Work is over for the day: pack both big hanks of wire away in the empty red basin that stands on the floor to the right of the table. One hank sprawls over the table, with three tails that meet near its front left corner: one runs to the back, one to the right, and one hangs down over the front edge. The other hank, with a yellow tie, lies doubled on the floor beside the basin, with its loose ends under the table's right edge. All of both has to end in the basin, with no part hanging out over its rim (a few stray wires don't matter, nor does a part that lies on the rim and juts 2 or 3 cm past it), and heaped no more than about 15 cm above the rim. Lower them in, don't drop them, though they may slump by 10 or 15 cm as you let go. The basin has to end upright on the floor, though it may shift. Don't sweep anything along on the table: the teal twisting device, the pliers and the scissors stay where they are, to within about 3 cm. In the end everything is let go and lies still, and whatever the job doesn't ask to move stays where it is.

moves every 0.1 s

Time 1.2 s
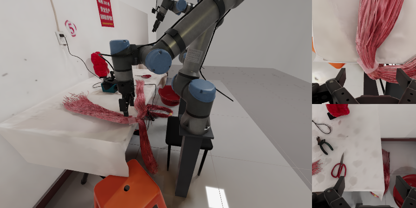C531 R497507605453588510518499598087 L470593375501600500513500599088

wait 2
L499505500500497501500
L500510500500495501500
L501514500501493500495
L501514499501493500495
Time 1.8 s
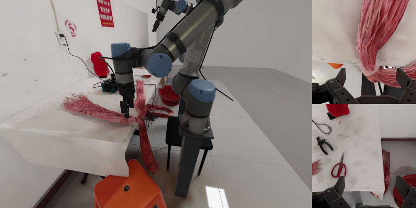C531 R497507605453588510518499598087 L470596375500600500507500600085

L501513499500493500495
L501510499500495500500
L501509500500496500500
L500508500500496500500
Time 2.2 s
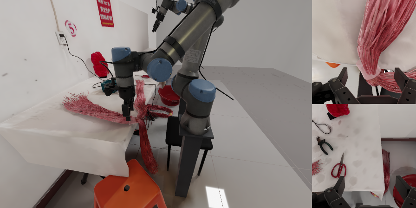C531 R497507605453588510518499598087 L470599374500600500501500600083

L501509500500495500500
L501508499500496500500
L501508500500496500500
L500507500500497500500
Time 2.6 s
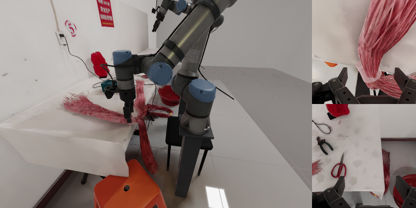C531 R497507605453588510518499598087 L470602374500600500495500600083

L500506500500497500495
L501505499500498500495
L501505499500497500495
L501505500
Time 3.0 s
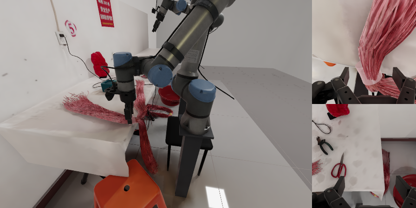C531 R497507605453588510518499598087 L470604374500600500492500600078

L500504500500498500500
L500504500500498500500
L500503500
L501504500500498500500
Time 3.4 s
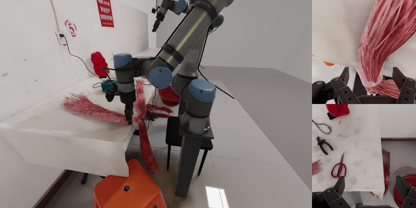C531 R497507605453588510518499598087 L470605374500600500490500599078

L501503500
L501503500
L500502500500499500500
L500502499
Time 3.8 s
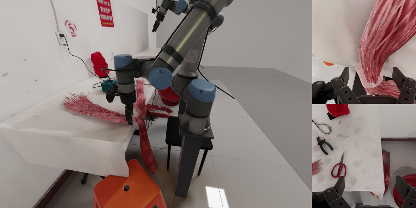C531 R497507605453588510518499598087 L470606374500600500489500599078

L500503499500498500500
L501503500
L501504500500498500500
L501503500
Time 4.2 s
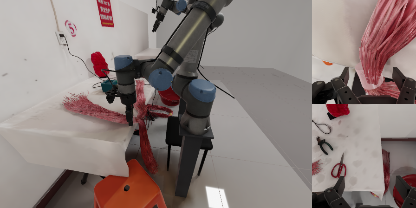C531 R497507605453588510518499598087 L470607374500600500487500599078

L500503500500498500500
hold
hold
hold
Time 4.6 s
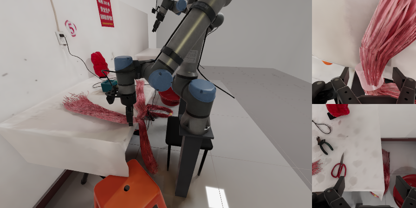C531 R497507605453588510518499598087 L470608374499600500485500599078

hold
hold
L500501500500500500460
L500501500500500500460
L500500500500500500460
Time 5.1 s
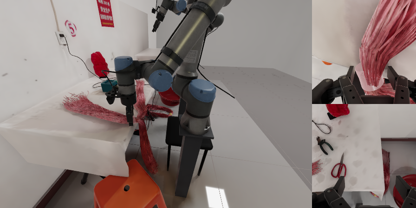C531 R497507605453588510518499598087 L470608374500600500485500599062

L500500500500500500460
L501500498500500500460
L500500499500500500460
L500500499500500500460
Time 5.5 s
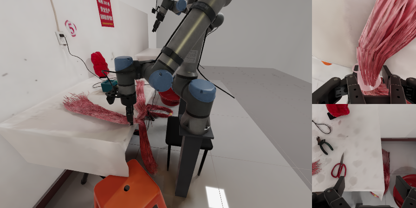C531 R497507605453588510518499598087 L470608374499600501486499599045

L500500499500500500460
hold
hold
hold
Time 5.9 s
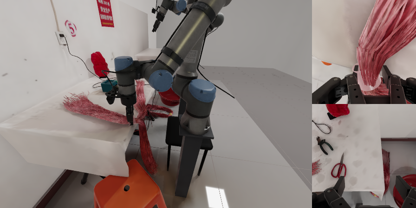C531 R497507605453588510518499598087 L470608374499600501486499599045

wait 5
L499491502
L498483504
L495470508
L493464510
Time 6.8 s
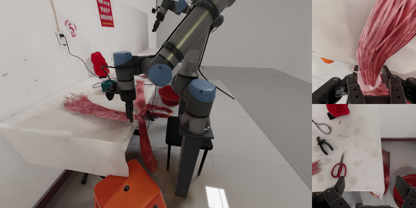C531 R497507605453588510518499598087 L470604376500600501486499599045

L491454513500500500490
L491450514
L490447514
L490448514
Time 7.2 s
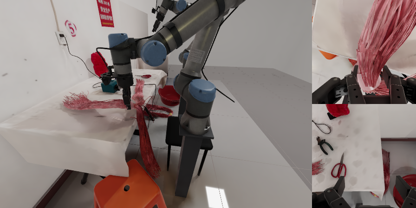C531 R497507605453588510518499598087 L468585381501600501486499599046

L490454511499499501490
L493462511
L495473507
L495478505
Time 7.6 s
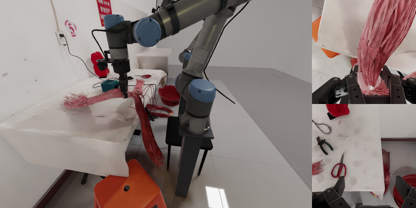C531 R497507605453588510518499598087 L465573385501600500485500599045

L498489503
L498493501
L499498500
L499498500
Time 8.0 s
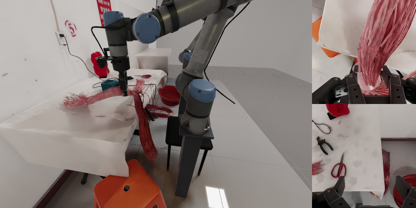C531 R497507605453588510518499598087 L465571385501600500485500599045

L499498500
L499498500
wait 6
R497499497
R488497489498499500500
R474494476495497499500
R460491461491496499500
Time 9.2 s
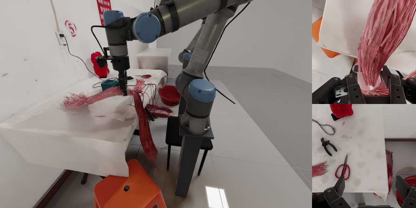C531 R491506600453588506516502599087 L465570385501600500485500599045

R448489446488495498500
R438489432486494498500
R430491418485492496500
R425495403483491495500
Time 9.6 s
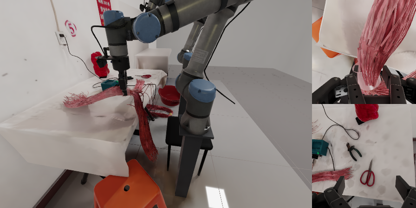C531 R469503575457589486508519598087 L465570385501600500485500599045

R423500389482491493500
R425506377481491492500
R429513366481490490500
R437522357481490488500
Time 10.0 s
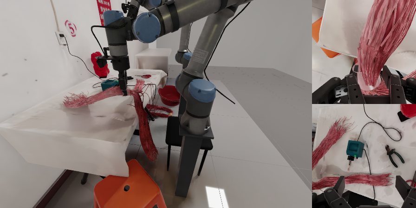C531 R445504537467587464501538592087 L465570385501600500485500599045

R461517405488493491500
R469522402488493491500
R473529390487492489500
R477527401489493490500
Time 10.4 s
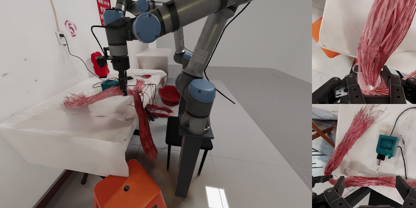C531 R430514491486582445498556583087 L465570385501600500485500599045

R486533402490493489500
R492539394490492488500
R494536404491493490500
R502539411492493489500
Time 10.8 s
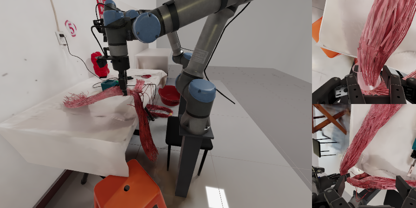C531 R427527457501576435499565576087 L465570385501600500485500599045

R510543408492493488500
R518561379490490483500
R525560394491491484500
R528556409493491486500
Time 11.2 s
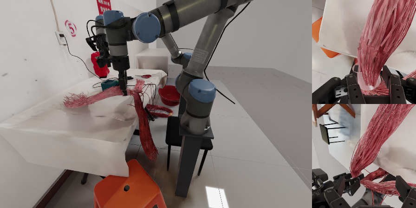C531 R434546420522567429504572569087 L465570385501600500485500599045

R529550425494492488500
R527542441496494490500
R522532458497496492500
R514520475499497495500
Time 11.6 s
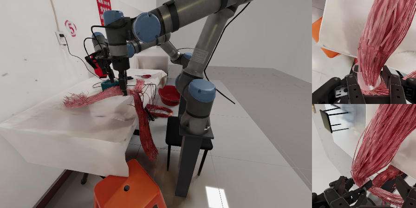C531 R443560400535560427508575566087 L465570385501600500485500599045

R506509489
R502503497
hold
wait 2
R501503498499502498500
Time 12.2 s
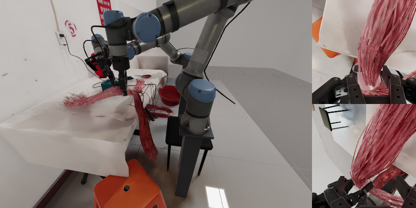C531 R444561398536559428508575566087 L465570385501600500485500599045

R502506497499505495500
R504510495499508491500
R505513494499510489500
R505514492499510489500
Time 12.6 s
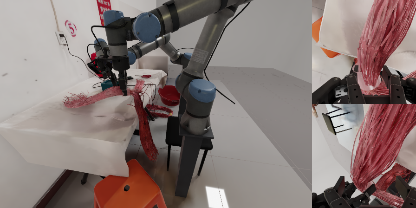C531 R445564396534554423523575563087 L465570385501600500485500599045

R505514491499509490500
R504510492499506493500
R505509491499503496500
R505509490499502498500
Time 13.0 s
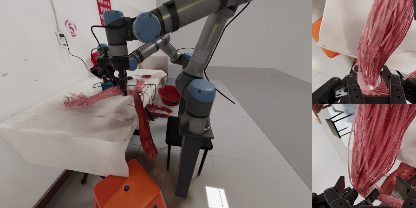C531 R447568393533550420533573560087 L465570385501600500485500599045

R506511487500501498500
R504507491
R503507491
R503506491
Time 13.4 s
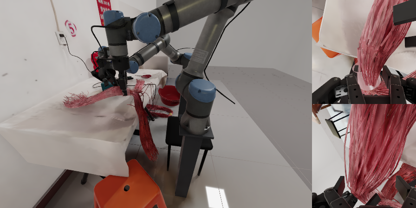C531 R449570390533550420534573560087 L465570385501600500485500599045

R504507489
R504506490
R502504493
R502504493
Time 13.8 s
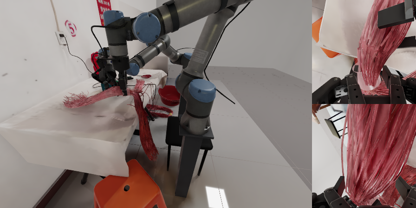C531 R450572387533550420534573560087 L465570385501600500485500599045

R502503494
R502504493
R501504494
R501504494
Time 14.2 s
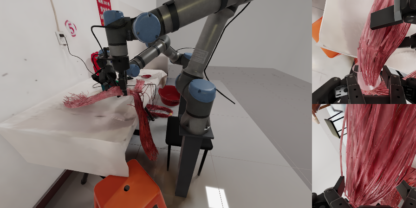C531 R451574385533550420534573560087 L465570385501600500485500599045

R502503495
R502503495
R501503496
R501502497
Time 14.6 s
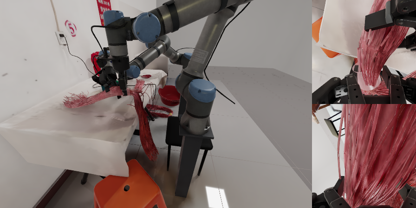C531 R451575383533550420534572560087 L465570385501600500485500599045

R500501497
R501501497
R501502497
R501502497
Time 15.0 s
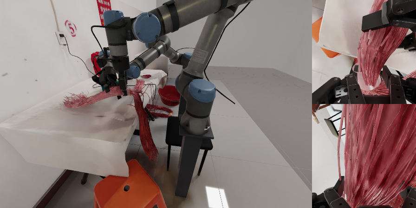C531 R452575382533550420534573560087 L465570385501600500485500599045

R500503497
R500502497
R501502498
R501502498
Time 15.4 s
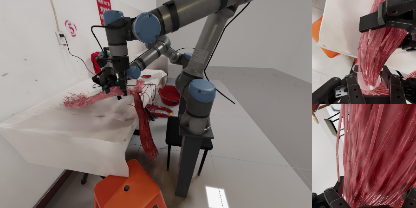C531 R452575381533550420534573560087 L465570385501600500485500599045

R501502498
R500503498
R500501497
R500502497
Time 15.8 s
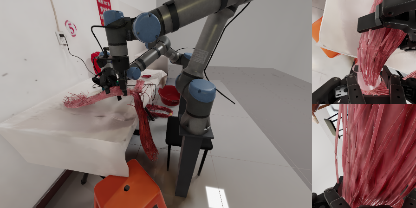C531 R452576381533550420534573560087 L465570385501600500485500599045

R501502497
R500501498
R500500499
hold
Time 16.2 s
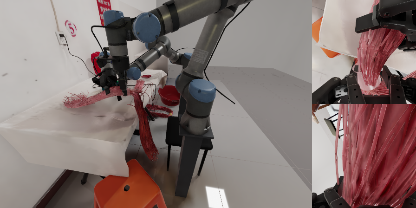C531 R452576380533550420534573560087 L465570385501600500485500599045

hold
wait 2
R500500500500501500460
R500500500500501500460
R500500500500500500460
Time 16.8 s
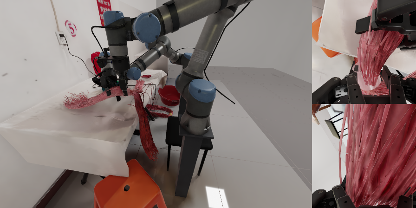C531 R452576380532550420535573559070 L465571385501600500485500599045

R501501500500499499460
R501502500500499499460 L498499499
R501502500500500499460 L498499499
R501502500500500500460 L498499499
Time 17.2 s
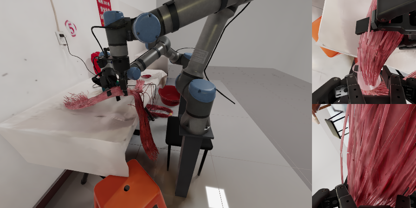C531 R452576380533550420535573559065 L465571385501600500485500599045

R501503500500500500460 L498499499
R501503500 L498499499
R501503500 L498499499
R501503501 L498499499
R501503501 L498499499
R501503500 L498499499
R501503500 L498499499
R501503500 L498499499
R501503500 L498499499
R501503500 L498499499
R501503500 L498499499
R501503500 L498499499
R501503500 L498499499
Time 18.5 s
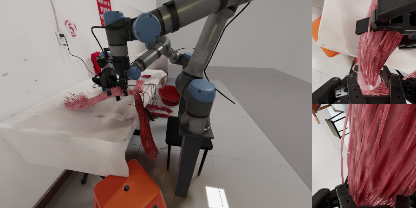C531 R452576380532549419535573559064 L465571385501600501485500599045

R501503500 L498499499499500501526
R501503500 L498499499499500501526
R501503500 L498499499499500501526
L499500500500500500520
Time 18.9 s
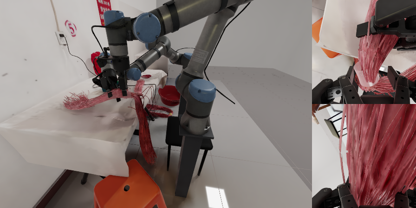C531 R453577380533550420535573559060 L465570385500600500485500599067

R500498501500500500460 L500500500500500500508
R500498501500500500460
R500498501500500500460
R499497500
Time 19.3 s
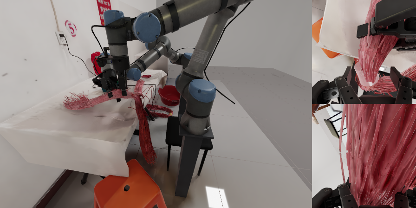C531 R453577380533550420535572559059 L465570385500600500485500599071

R499497500
R499497500
R499497500
R499497500
R500498500
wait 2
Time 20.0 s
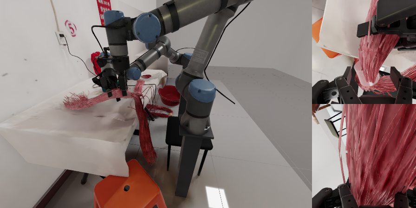C531 R452576380533550420535573559059 L465570385500600500485500599071

hold
hold
L501490499
L502479499
L504462497
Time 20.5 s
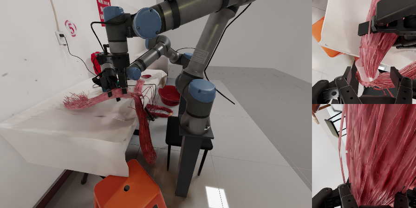C531 R452576380533550420535573559059 L465566385501600500485500599071

L505453497
L505442493
L504438490
L503436484
